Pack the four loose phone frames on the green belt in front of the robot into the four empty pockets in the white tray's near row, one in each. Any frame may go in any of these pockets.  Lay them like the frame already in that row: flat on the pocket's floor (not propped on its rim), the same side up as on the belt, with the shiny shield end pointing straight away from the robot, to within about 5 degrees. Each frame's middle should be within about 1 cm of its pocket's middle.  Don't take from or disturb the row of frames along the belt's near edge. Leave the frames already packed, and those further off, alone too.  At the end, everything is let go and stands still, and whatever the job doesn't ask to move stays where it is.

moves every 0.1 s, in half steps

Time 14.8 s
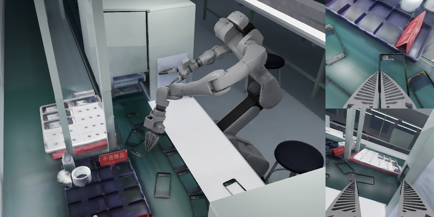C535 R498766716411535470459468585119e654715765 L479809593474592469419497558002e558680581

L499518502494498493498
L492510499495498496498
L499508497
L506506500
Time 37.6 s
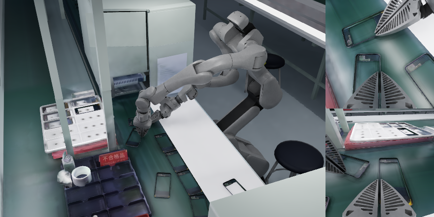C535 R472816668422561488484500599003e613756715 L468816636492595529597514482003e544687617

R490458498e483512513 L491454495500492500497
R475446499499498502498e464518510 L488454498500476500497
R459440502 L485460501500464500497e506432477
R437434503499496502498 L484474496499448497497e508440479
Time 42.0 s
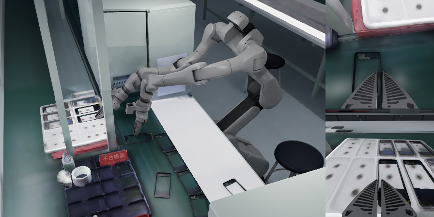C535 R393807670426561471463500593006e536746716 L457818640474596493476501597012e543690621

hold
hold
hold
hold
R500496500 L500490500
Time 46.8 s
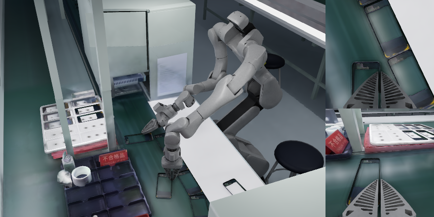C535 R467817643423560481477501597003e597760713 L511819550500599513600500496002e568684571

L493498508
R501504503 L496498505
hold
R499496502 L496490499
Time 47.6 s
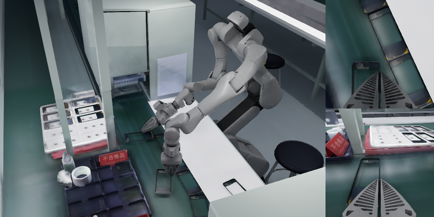C535 R467813644423560481476500597003e597760712 L509813553499599514600501499002e569678570

R484448509 L464462553504472500498
R472438513500498500498 L448472579506460500498
R463434514 L434484599508450503498
R442442519499496502498 L432490609508446503498e493488506
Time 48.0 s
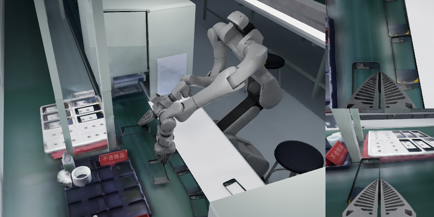C535 R461802647423561480475500597003e591760710 L497807570493598518595502530002e569672571

R424452521499494502498 L432492609508444503498e490498509
R409466526 L443502609508444501498
R404474524500496500498 L445506610506444500498
R401484525500494500498 L444502612506446502498
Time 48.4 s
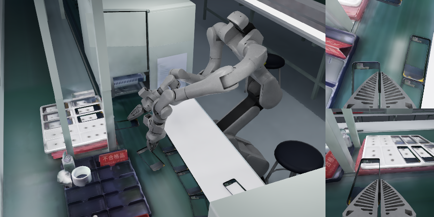C535 R444797652424561477472501596003e576760710 L481805593481596519574502567002e565673574

R397486526501494503498e402494524 L449504611504446501498
R394492527501494503498e402488528 L449504609504446501498e473554522
R388490533 L451508610504446501498e471570526
R390490532501496503498 L465524607504446500498
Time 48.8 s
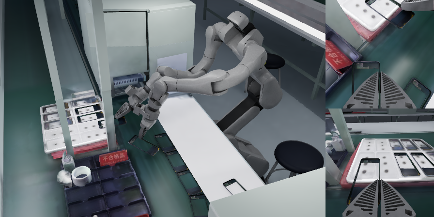C535 R424797657425561474468501595003e558757714 L467802614469594513542501591002e559681580

R392490528 L456518614504446501498
R397494532499496502498 L444508622502442505498
R404496529 L437504630502438507498e451566593
R417502529502498501498 L439502625502442507498e452554606
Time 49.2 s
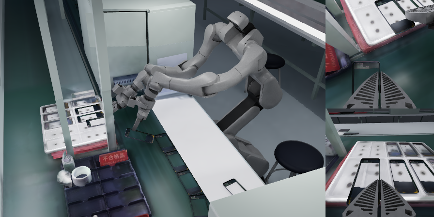C535 R406798662426561471465501594003e543751718 L455802634462592501504501600002e552691592

R429506521 L450504618502450505498e455538616
R446510514501498503498 L467502584500470504498
R460510511 L480498554501482503498
R480506508 L490498526500492500498
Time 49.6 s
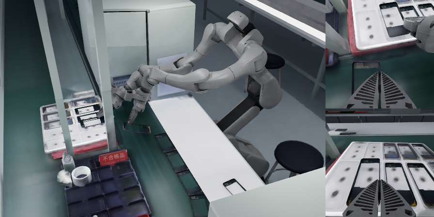C535 R396801664426561471464500593002e537747718 L448802648460591493483500599002e546696608

R492498504 L498500512
R498496499 L500500504
hold
hold
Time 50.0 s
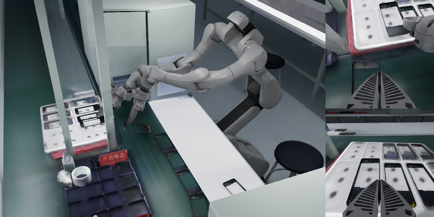C535 R396801665426561471464500593002e536747718 L448802649460592493483501598002e546696610

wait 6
R499506497 L502516501
R500514496 L502534501
R500518496 L497544497
R502516494 L493546495
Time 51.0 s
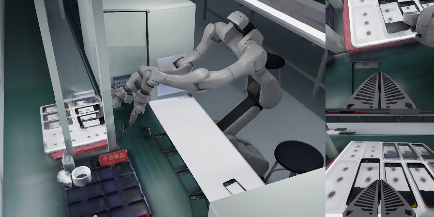C535 R395803664426560471464500593002e536747718 L448808650461592493484500599002e546697612

R502516494 L492544497
R502518494 L492544497
R501518496 L496534499
R501516496 L501522498
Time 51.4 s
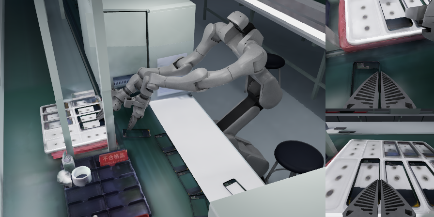C535 R395806664426560471464500593002e536747717 L447815650461592493483500599002e545699617

R501510496 L499514497
R501508496 L499510497
R501504496498500499514 L499506497499498502514
R503502497498500499506 L499504497499498502510e497492501
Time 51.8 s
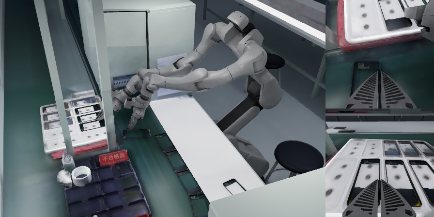C535 R395807664426560471464500593007e537747717 L447817650461592493483501599008e545700618

L500504496500500500507e497490503
R503504499 L489490496
R502504501 L495496496
L501504498
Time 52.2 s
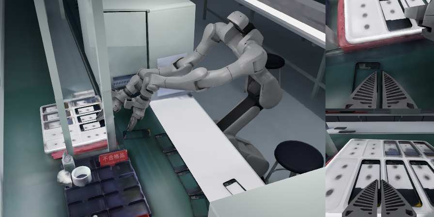C535 R396807664426560471464500593006e537747717 L447817650460592493483500599011e545699618

hold
R500496500 L500494500
R500488500 L498484499
R504476500 L502472494
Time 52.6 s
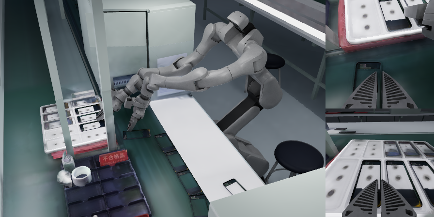C535 R396805663426560470463501593006e537747717 L447815649460592493483501599011e545698616

R508468501 L506462489
R530474498503504497518 L525458467500502500540
R553482496504506495518 L541458447502506501540
R587502483502506494511 L561468416502508501530e543472367
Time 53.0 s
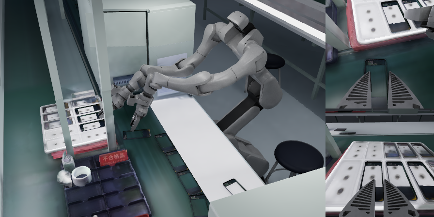C535 R403799663426562474467500594022e541749716 L454808643460592495487500599051e549696600

R609518481503508492500 L577476394500508500512e559466364
R628530477502508488500 L579472384499508502505
R630530475502508488500 L583476385500510500500
R630530475502510490500 L590484384498512499500
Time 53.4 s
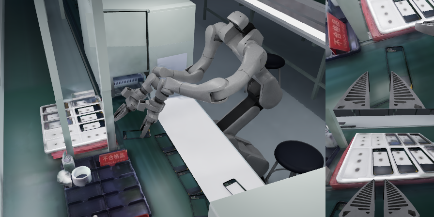C535 R426803659428566480473500596023e558756711 L470803623460591498495500600058e564690576

R631530474502510490500 L590484382500510500500
R634530472502508490500 L592486383500510500500
R632528476502508490500 L590488382498510499500
R618528481502508490500 L583490396498508499500
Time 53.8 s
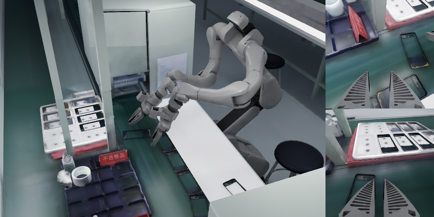C535 R451808655431571486480500598023e577758704 L487800601459591501503500600058e584686560

R604524483502508490500 L574490408501508498500
R572516488502506494500 L554494435
R548510492 L536494454498502499500
R522504499 L516496480
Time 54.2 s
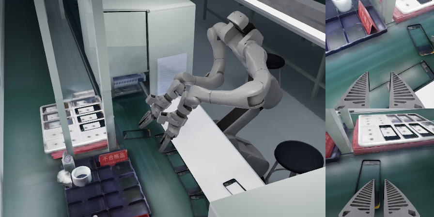C535 R464811652433573488483500599023e588756702 L497799590460591502507500600058e597683555

R506502500 L505498493
hold
hold
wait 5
R500520504501502498500
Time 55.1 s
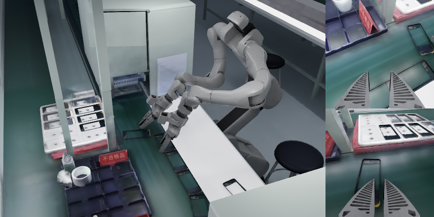C535 R464811653433573489484500599023e589756702 L497799590459591502507501600058e598682555

R502540507501504498500
R502536505
R502524505
R501512503
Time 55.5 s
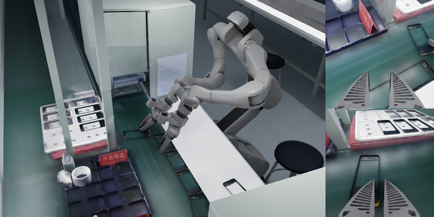C535 R464817653433574490485500599023e589757703 L497799589459591502507501600058e598682555

R502510501
R502506501500500500477
R502504501500500500477
R500504500500498500494
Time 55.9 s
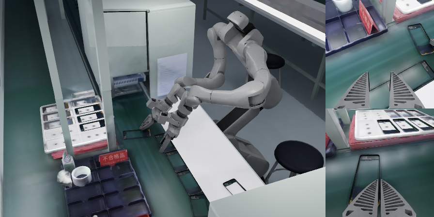C535 R464817653433573490485500599003e590757703 L497799589459591502507501600058e598682555

hold
hold
hold
R502492501
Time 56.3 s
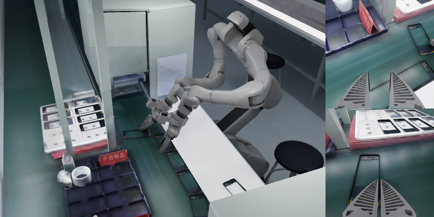C535 R464817653433573490485500599003e589757703 L497799589459591502507501600058e598682555

R502482501
R498456499
R494436498
R470416493497498501498
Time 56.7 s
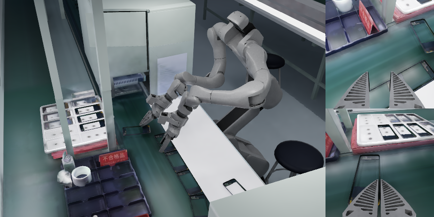C535 R464808653433574490484499599002e587755700 L497799589459591502507501600058e598682555

R453408489498494499498
R419418483497492501498
R394430474497488501498
R372458470499486502498
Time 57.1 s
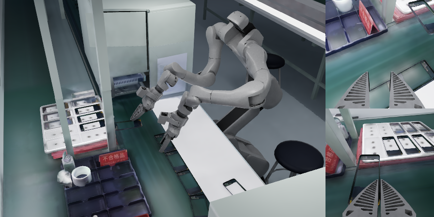C535 R448796649435574484477501597002e569750695 L497799589459591502507501600059e598682555

R351476482503488503498
R348484478501488503498
R346482478499488504498
R359494484499490504498
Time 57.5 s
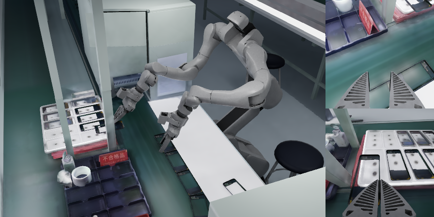C535 R421796643437574477467501595002e543742698 L497799589459591502507501600059e598682555

R374506490501492503498
R410516497
R436518500500498504498
R468512499
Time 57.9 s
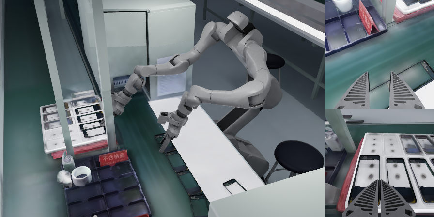C535 R406801641437574475464500593002e531732699 L497799589459591502507501600059e598682555

R485500505
R496494500
R498496499
R498496499
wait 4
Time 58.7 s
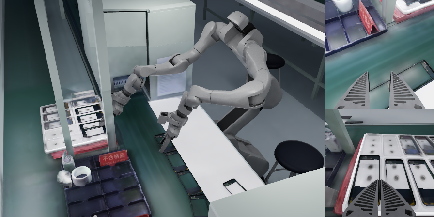C535 R405801641437573475464500593002e530731699 L497799589459591502507501600059e598682555

hold
R500516500
R498532499
R499530502
R499518502
